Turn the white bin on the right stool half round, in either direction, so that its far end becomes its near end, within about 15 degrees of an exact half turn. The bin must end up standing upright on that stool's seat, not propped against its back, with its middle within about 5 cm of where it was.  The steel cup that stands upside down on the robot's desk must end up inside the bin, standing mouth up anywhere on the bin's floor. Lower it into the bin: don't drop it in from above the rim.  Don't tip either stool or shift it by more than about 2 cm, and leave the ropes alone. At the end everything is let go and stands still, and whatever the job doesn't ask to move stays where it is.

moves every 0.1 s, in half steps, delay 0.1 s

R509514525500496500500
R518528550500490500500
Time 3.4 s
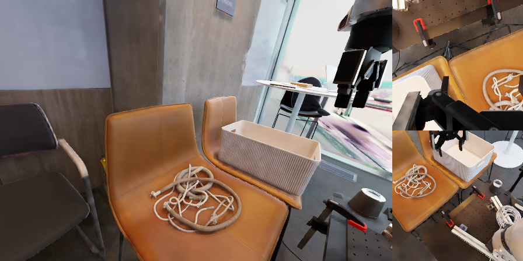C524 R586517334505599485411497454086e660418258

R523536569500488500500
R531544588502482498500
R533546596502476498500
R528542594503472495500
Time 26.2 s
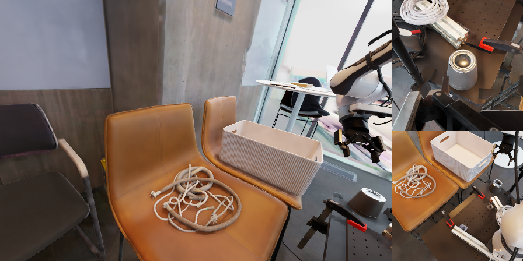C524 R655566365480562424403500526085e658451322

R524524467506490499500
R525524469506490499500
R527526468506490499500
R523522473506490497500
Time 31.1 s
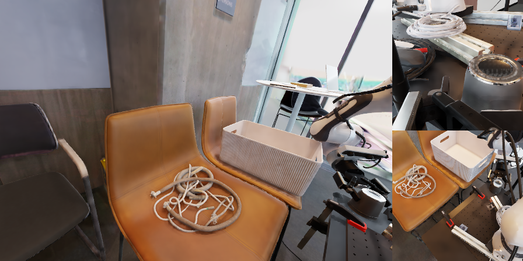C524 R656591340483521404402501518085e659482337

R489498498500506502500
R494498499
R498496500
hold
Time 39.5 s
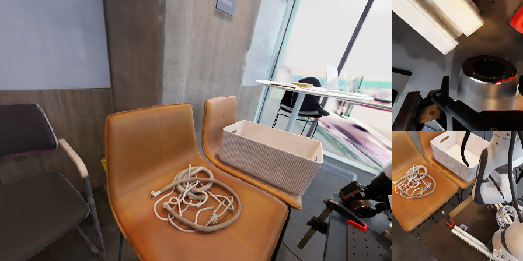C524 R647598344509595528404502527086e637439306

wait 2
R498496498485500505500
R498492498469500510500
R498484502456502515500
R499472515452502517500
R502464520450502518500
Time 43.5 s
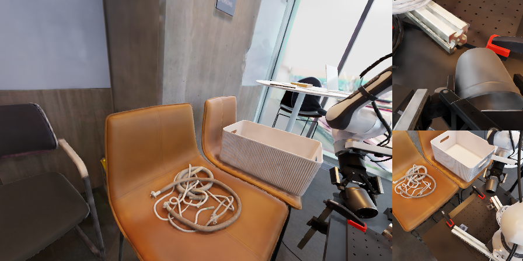C524 R647593343477558422404499527074e661456326

R502498500502500498460
hold
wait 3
R500476500
R500454502
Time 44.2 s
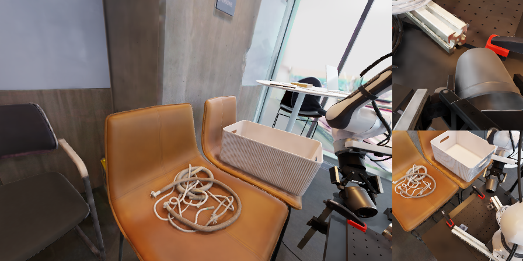C524 R646593343478559422404500527074e661455325

R499410504504498499490
R497370505506496501490
R492342510517490503490
R488330512525486505490
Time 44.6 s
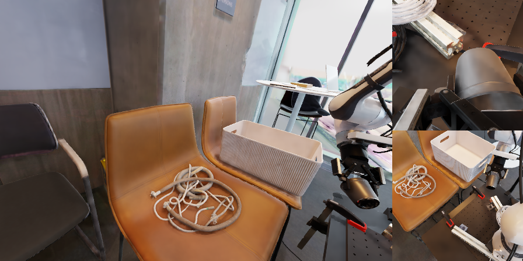C524 R646586345478560423404499527074e661450322

R481340520536480505490
R476356523542474508490
R464382535547470509490
R459408551549470509490
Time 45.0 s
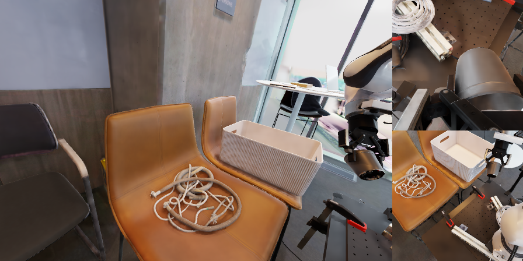C524 R642562351480572433402493521074e659435306

R456440559546470507490
R456464566544472506490
R465482560536476505490
R463496564535476503490
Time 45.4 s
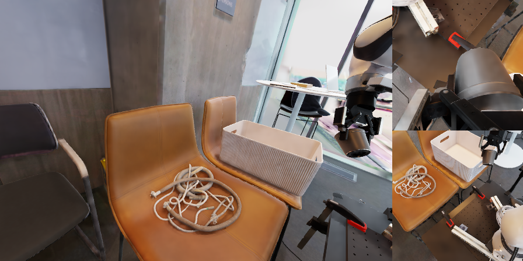C524 R632548362484586452401485506074e657426293

R462504568535476503490
R464506566533476504490
R460508569533476504490
R459508573535474503490
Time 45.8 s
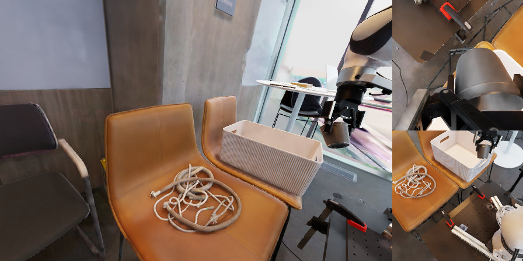C524 R625547372485593467402482495074e655426291

R462508568533476502490
R459510571533476502490
R455512576535476503490
R459516573533476502490
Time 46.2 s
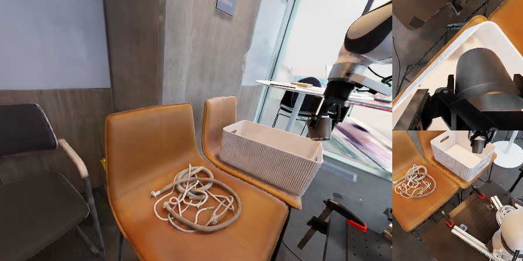C524 R618547380484597480403481485074e654426291

R455518576533476502490
R452522580535476501490
R455522576533476502490
R454526578533476502490
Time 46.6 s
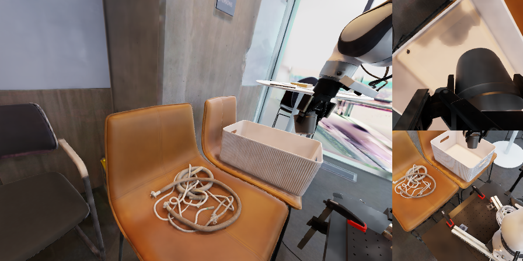C524 R611547391483598496405483474074e652426291

R453530582535474503490
R456532578533476502490
R454542578531478502490
R450550581531478502490
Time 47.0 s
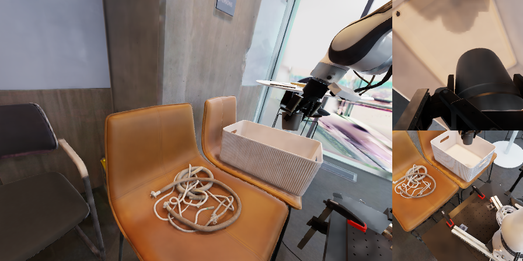C524 R602549402480597514409486462074e650429296

R447556585531478502490
R449570585527480501490
R451580585520482500490
R453586584518484499490
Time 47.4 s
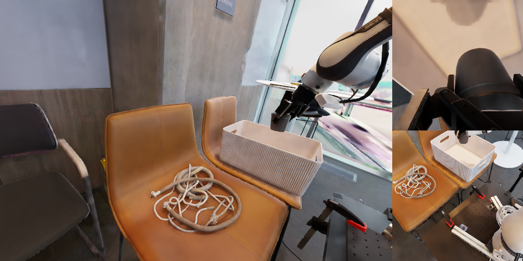C524 R596555410477594526412490454074e647433302

R463572570512486500490
R466578566508488498490
R469584563506490499490
R469594563506492499490
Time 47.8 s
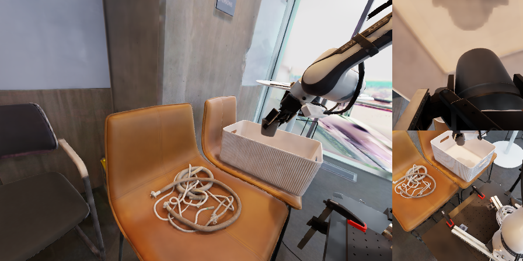C524 R591565417475592529413492451074e644441311

R476582555506492499490
R479590551506492497490
R483596550504492497490
R485600550504494497490
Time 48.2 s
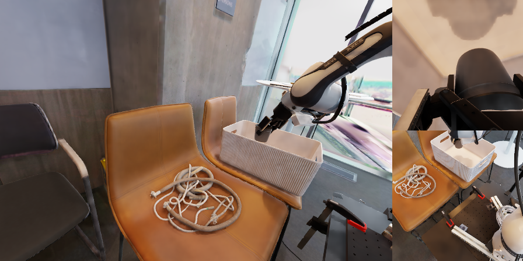C524 R588575421475592529414492450074e642449318

R489588547504494497490
R490584545506494497490
R489576541506492497490
R491568538506492497490
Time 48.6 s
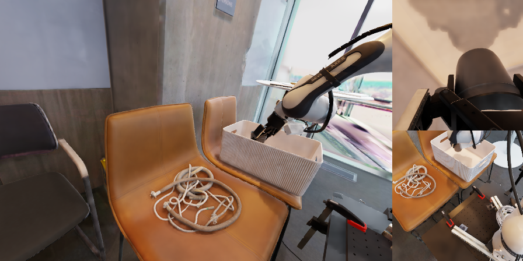C524 R586586424475592529413492451074e640457324

R492560534506492497490
R494554532506494497490
R495546529506494497490
R497542527506494497490
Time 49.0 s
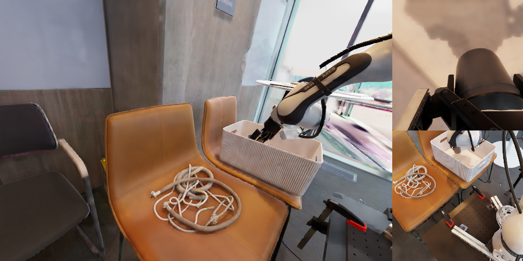C524 R585591426474592529414492450074e639462326

R497540527506494497490
R499540525504494497490
R499540525504494497490
R500536522503492495490
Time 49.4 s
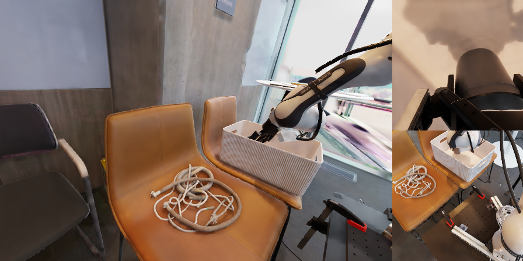C524 R585595427474592529413491451074e638465328

R500530520505492495490
R501526518505492495490
R501522518504494497490
R501520516504494497490
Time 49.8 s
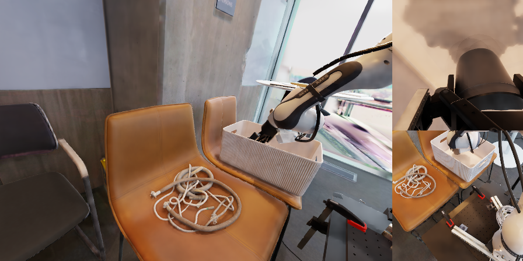C524 R584596428474592529414492450074e637467328

R503520516504494497490
R503520514504494497490
R502516510
R502508508
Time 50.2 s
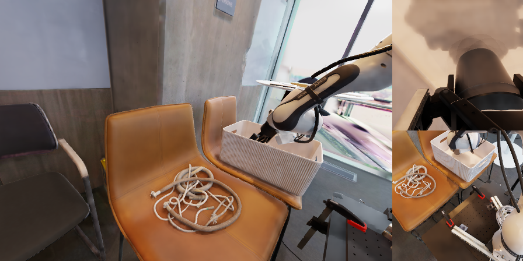C524 R585598429475592530415494448074e637469329

R501502504
R500496502
R500494500
R502496498
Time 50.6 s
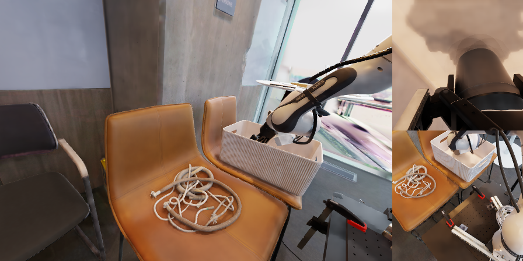C524 R584600431475592531415494447074e637470330

R501496496
R501498496
R501498494
R501498494
R501498494
R501498494
R501498494
R501498494
R501498494
R499496496
R499496496
R500496498
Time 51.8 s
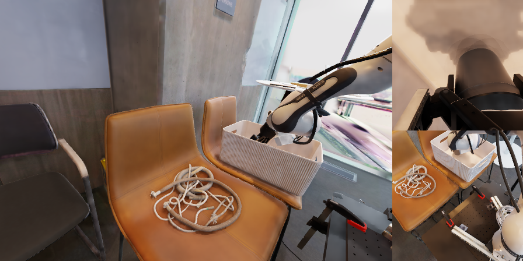C524 R585600430475592531415494448074e637470330

R500496498
hold
hold
R500506500
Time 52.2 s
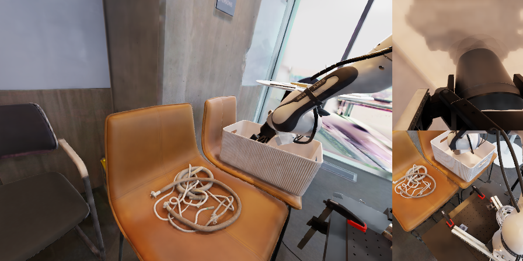C524 R585599430475592530415494448074e637470330

R500514498
R500516498
R500522500
R500500500
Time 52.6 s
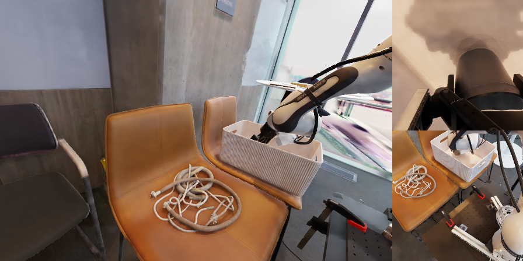C524 R585600429475592530415494447074e637470330

R500500500
hold
hold
hold
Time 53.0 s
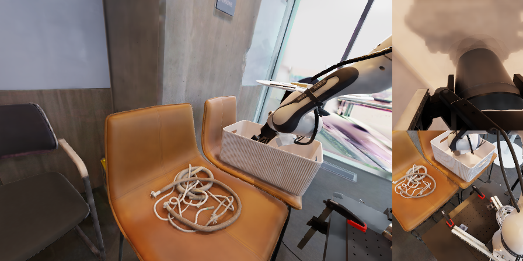C524 R585600429475592530415494448074e637470330

R500500502500500500514
R500500502500500500512
R500500502500500500512
R500500502500500500506
